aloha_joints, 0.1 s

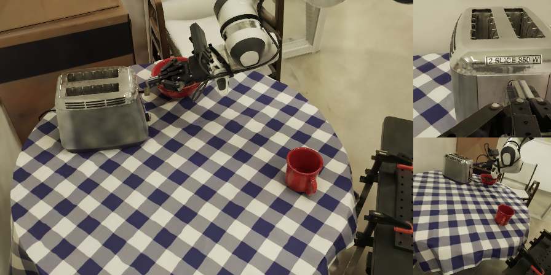R joints -32 49 25 -91 118 146 26, 823 -70 173, 88 39 -26, 41 -91 -1, 0. Camera 406 779 933, 20 -66 -72, -96 -30 0
[-0.558, 0.852, 0.444, -1.586, 2.051, 2.555, 0.458, 0.00]

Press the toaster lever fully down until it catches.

[-0.545, 0.875, 0.440, -1.553, 2.035, 2.562, 0.472, 0.00]
